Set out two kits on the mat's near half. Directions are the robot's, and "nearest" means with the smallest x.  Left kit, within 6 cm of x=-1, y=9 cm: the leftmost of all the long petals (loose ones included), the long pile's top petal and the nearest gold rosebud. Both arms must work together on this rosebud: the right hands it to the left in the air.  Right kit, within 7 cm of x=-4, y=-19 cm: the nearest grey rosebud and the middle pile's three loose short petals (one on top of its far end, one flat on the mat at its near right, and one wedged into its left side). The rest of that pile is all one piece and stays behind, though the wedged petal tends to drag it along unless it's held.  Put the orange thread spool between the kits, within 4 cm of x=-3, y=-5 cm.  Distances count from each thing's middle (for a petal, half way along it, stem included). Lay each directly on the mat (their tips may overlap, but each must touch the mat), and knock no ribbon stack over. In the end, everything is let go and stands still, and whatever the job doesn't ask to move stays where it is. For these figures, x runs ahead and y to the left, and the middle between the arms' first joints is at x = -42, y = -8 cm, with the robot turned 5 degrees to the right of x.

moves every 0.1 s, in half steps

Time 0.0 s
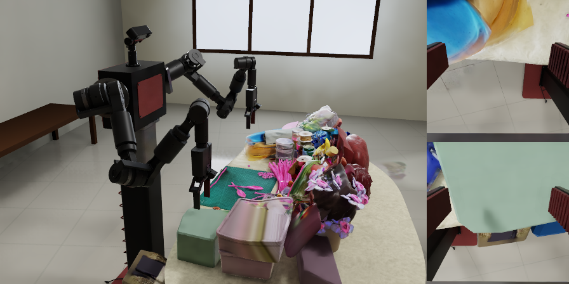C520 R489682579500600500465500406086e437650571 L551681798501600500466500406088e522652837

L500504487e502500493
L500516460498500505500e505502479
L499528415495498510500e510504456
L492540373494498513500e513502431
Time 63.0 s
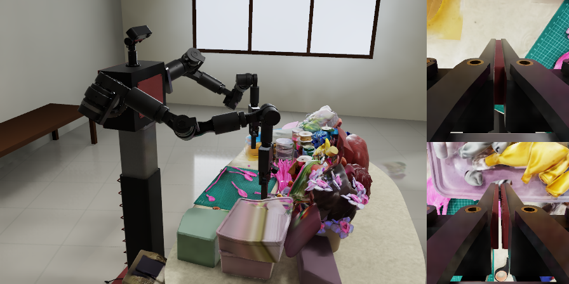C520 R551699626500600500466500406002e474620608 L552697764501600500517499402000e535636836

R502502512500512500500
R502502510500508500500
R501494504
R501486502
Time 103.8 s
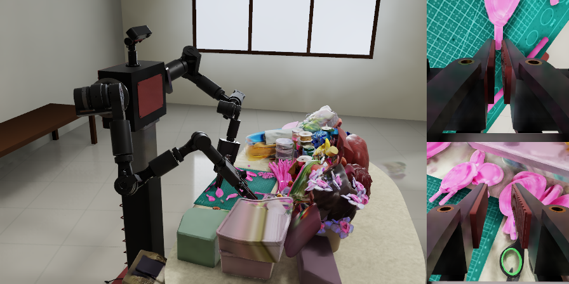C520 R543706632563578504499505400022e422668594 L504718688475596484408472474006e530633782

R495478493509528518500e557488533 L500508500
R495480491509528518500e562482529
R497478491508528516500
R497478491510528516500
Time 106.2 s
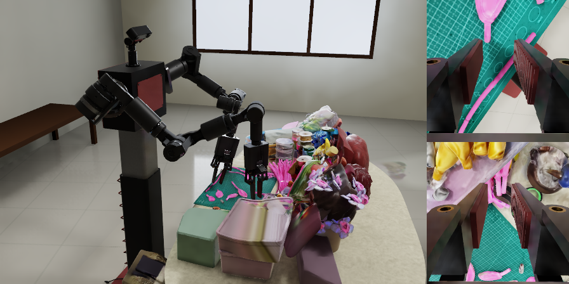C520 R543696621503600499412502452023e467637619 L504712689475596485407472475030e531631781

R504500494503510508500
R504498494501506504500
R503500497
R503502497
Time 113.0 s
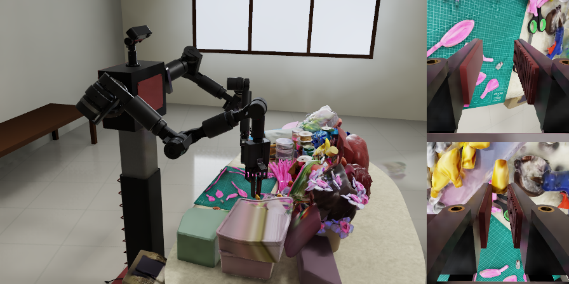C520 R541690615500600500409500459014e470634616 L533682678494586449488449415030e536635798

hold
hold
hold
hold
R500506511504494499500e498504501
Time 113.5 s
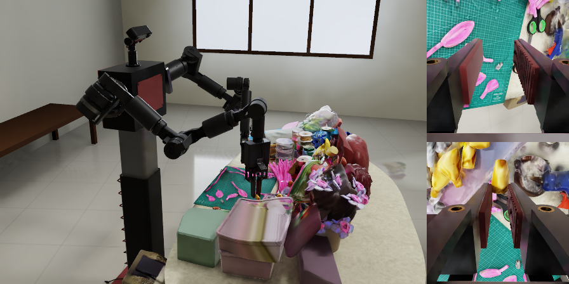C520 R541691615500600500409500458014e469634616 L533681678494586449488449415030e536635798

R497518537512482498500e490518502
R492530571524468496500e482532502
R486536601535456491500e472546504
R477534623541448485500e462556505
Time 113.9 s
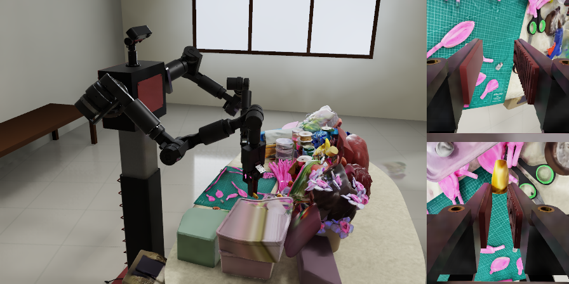C520 R539697632503598520425515435014e465641617 L534681678495586449488449415030e536635798

R470524634548442478500e451564507
R464510634550442473500e447564506
R458494626549448470500e443562508
R457478611547454466500e441558509
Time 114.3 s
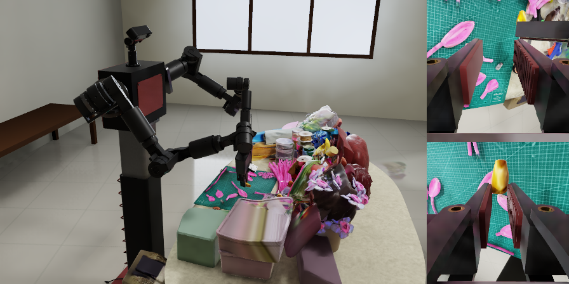C520 R532697660506583555465554423014e454653618 L534681678495586449488449415030e536635798

R459468592543462465500e445550507
R464464571535470468500e451542507
R473470548526480473500e462530505
R484480525516490486500e475518503
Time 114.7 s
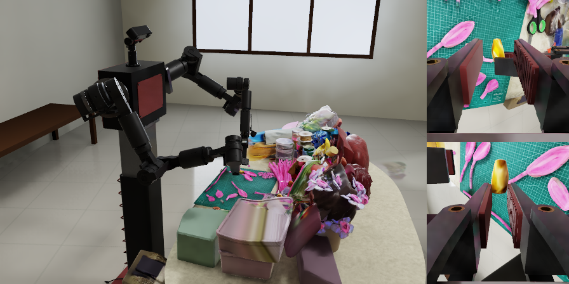C520 R525690673509566574494575434014e446661619 L534681678495586449488449415030e536635798

R493494509507496495500e492506501
hold
hold
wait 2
L497518491e494506496
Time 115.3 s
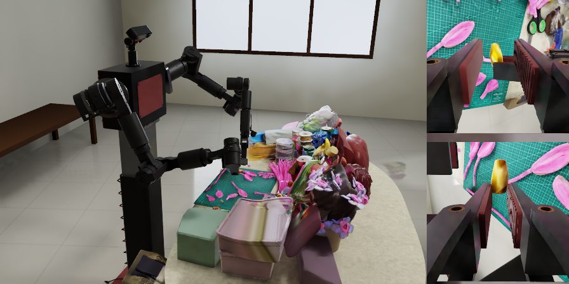C520 R525690674509565576496576435014e444662619 L534681678495586449489448415030e536635798

L490550474e485518488
L486556473e483522487
L489532487e489512493
L495508498
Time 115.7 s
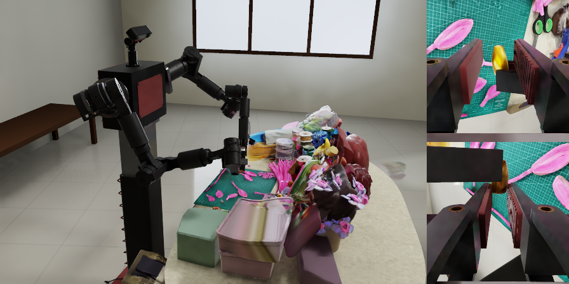C520 R525690674509565576496576435014e444662619 L532690675495586449488449415030e533638797

hold
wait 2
L500500500500500500495
L500500500500500500495
L500500500500500500492
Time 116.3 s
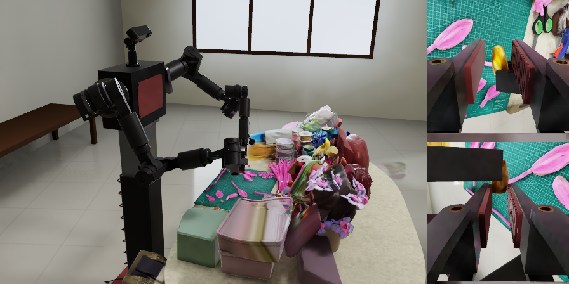C520 R525690674509565576496576435014e444662619 L532690675495586449488449415025e533638797

L502500499500500500492
L500500500500500500492
L500500500500500500492
L500500500500500500492
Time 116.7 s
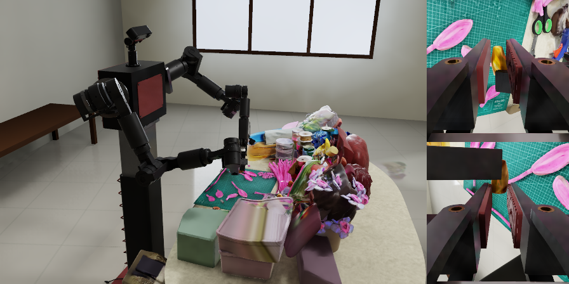C520 R525690674509565576496576435014e444662619 L532690674495586449488449415014e533638797

L500500500500500500493
L500500500500500500494
L500500500500500500495
L500500500500500500495
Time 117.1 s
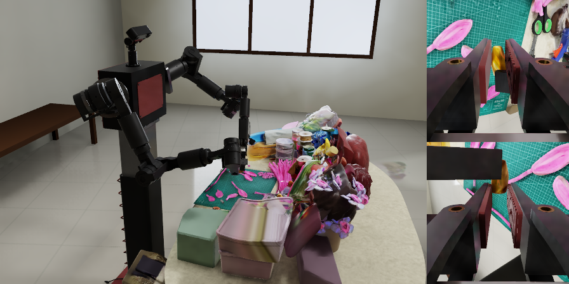C520 R525690674509565576496576435014e444662619 L532690674495586449488449415013e533638797

L500500500500500500506
hold
hold
hold
R500500500500500500514
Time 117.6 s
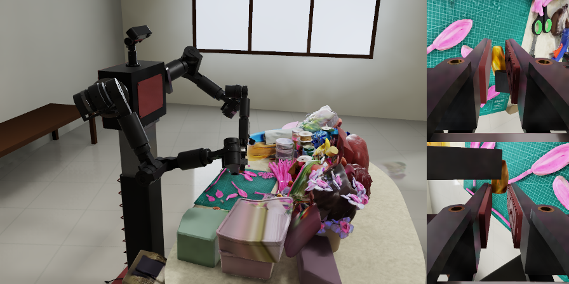C520 R525690674509565576496576435016e444662619 L532690674495586449488449415013e533638797

R500498500500500500514
R500500500500500500510
hold
hold
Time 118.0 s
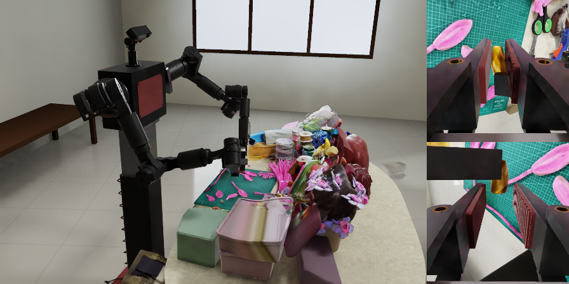C520 R525690674509565576496576435026e444662619 L532690674495586449488449415013e533638797

hold
hold
R495496498
R489494493
R487494494 L500500500500500500495
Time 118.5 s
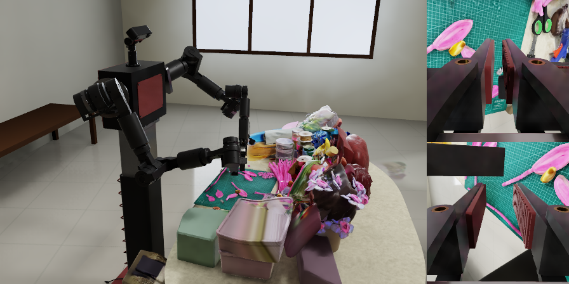C520 R524689673510565576497576435026e444662619 L532690674495586449488449415006e533638797

R492498496 L500500500500500500495
R492494490
R489486483
R490488484
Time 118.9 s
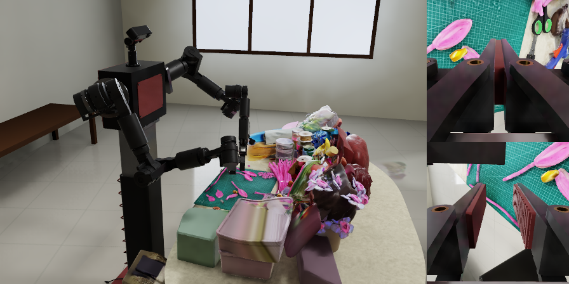C520 R522687672509564576497577436026e443663619 L532690674495586449488449415000e533638797

R493488486498500501506
R494486483498500501506
R498490488
R501498496
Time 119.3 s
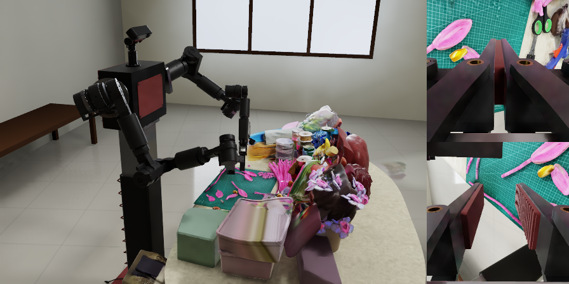C520 R520685670509565576496576435031e443663617 L532690674495586449488449415000e533638797

hold
hold
L503494509500500500532
L508488521500500500532
L506490517501500502524
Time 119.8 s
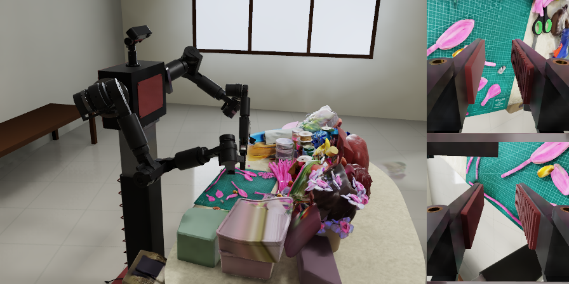C520 R520685670509565576496576435031e443663617 L533688676495586449489449415028e534638798

L509490518500500500506
L510488522
L511486524
L509486524
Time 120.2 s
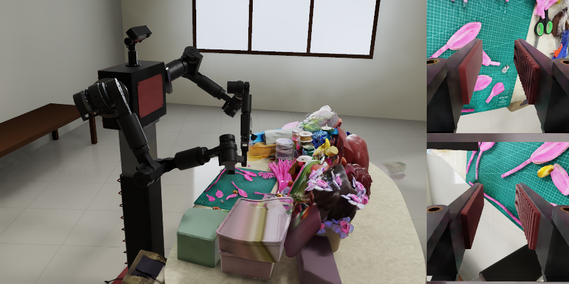C520 R520685670509565576496576435031e443663617 L534686681495586449489448415031e535637802

L509486524
L508488521
L508488521
L510488522
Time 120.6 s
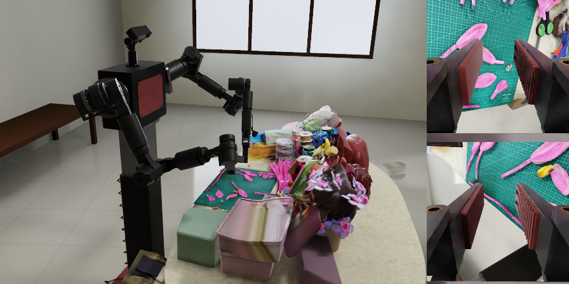C520 R520685670509565576496576435031e443663617 L536683684495586449489448415031e536637805

L511488524
L509486524
L509486524
L509486524
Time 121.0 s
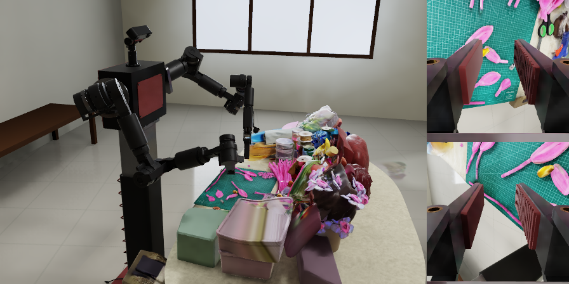C520 R520685670509565576496576435031e443663617 L538680689495586449489448415031e537636809

L510488522
L507494512
L504494511
L504492516
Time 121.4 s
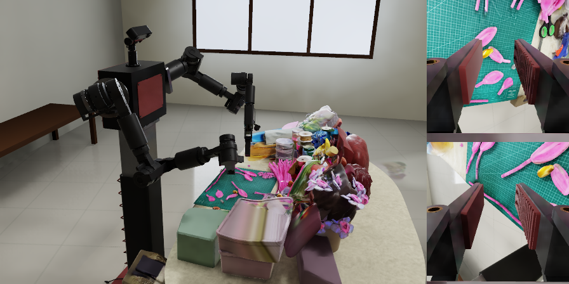C520 R520685670509565576496576435031e443663617 L539678693495586449489448415031e538635811

L506490517
L505492515
L505492513
L504494511
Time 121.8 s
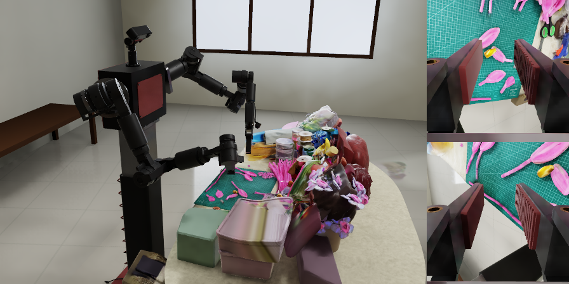C520 R520685670509565576496576435031e443663617 L540676696495586449489448415031e539634814

L503494509
L503496509
L503496509
L503496509
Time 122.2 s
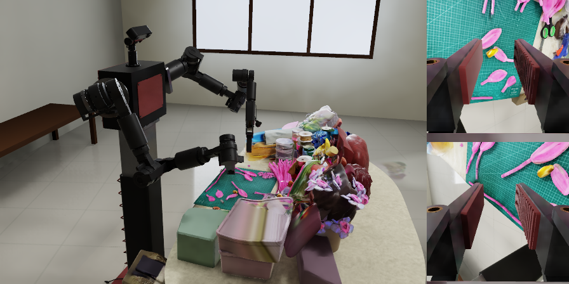C520 R520685670509565576496576435031e443663617 L541675698495586449489448415031e539634815

L503496508
L502496506
L502498506
L502498506
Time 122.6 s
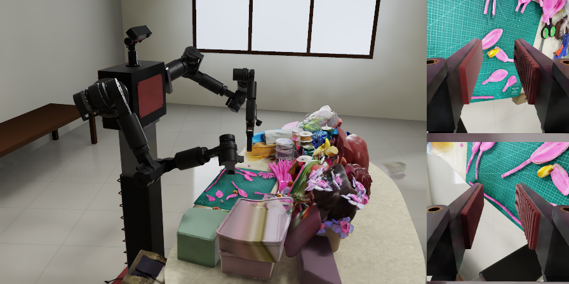C520 R520685670509565576496576435031e443663617 L541675699495586449489448415031e539634816

L502498506
L501498504
L501498504
L501498504
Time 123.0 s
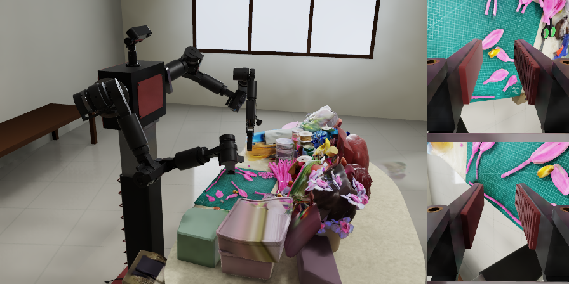C520 R520685670509565576496576435031e443663617 L542674700495586449489448415031e539634817

L501498504
L502498506
L502498506
L501498504
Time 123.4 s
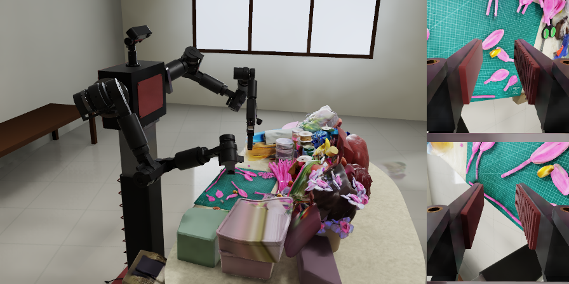C520 R520685670509565576496576435031e443663617 L542674701495586449489448415031e539633817

L501498504
L501498504
L501498504
hold
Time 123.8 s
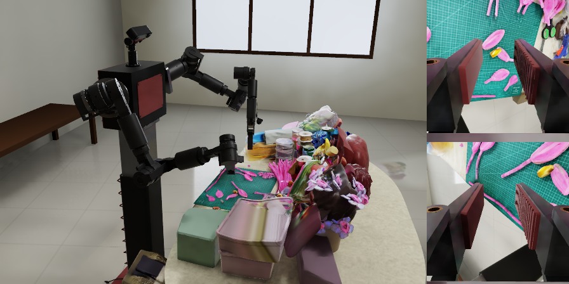C520 R520685670509565576496576435031e443663617 L542673701495586449489448415031e539633818

hold
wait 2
R499502503501502502500e499502503
R499510509498504507500e501500508
R502518516495508515500e507494514
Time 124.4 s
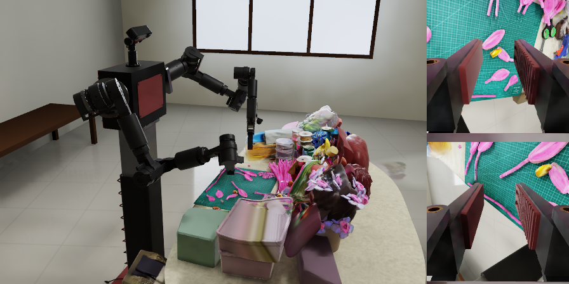C520 R520686669509565575494576435031e443663617 L542673702495586449489448415031e539633818

R502528523491512522500e511492519
R501534532487514528500e515488524
R498540537484516531500e517486530
R497544537480520533500e517484536
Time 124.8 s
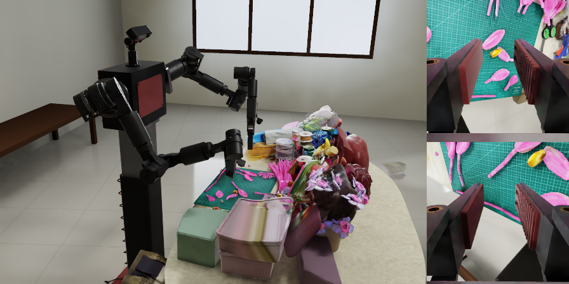C520 R520694676502575567466563430031e447660623 L542673702495586449489448415031e539633818

R497546537476522532500e516482539
R496544536473524531500e517478541
R495544532470526528500e518478543
R494542525466528525500e516476543
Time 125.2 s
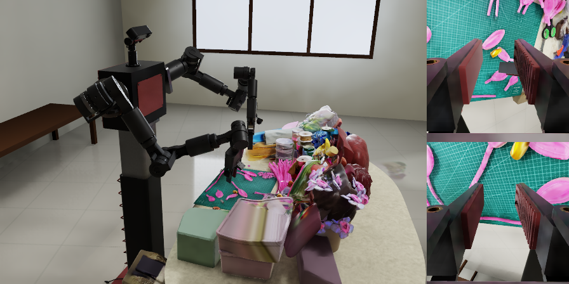C520 R519704682495587550439537430031e451655632 L542673702495586449489448415031e539633818

R496536518463528522500e516474543
R500530511463528516500e515472541
R502524506463528509500e511474541
R506518500463528505500e509476537
